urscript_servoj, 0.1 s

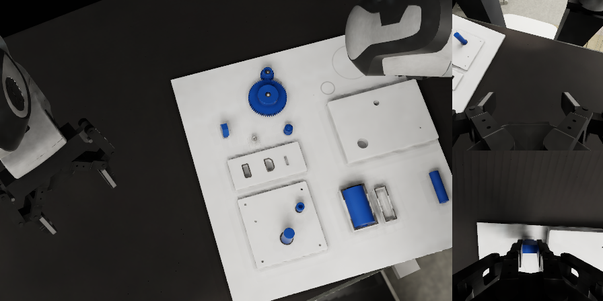R joints -6 20 -12 -137 11 157 24, 470 -410 44, 0 0 -100, -99 10 0, 19. L joints -8 9 -3 -124 -12 106 115, 421 119 189, -46 -12 -88, -26 97 0, 85. Camera 168 33 1017, 28 -13 -95, -42 -91 0
servoj([-0.1024, 0.3551, -0.2022, -2.3990, 0.1925, 2.7436, 0.4159]) # right
rq_move(197) # right
servoj([-0.1361, 0.1514, -0.0571, -2.1627, -0.2091, 1.8564, 2.0023]) # left
rq_move(0) # left

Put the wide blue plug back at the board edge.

servoj([-0.1030, 0.3691, -0.2012, -2.3882, 0.1924, 2.7461, 0.4168]) # right
rq_move(254) # right
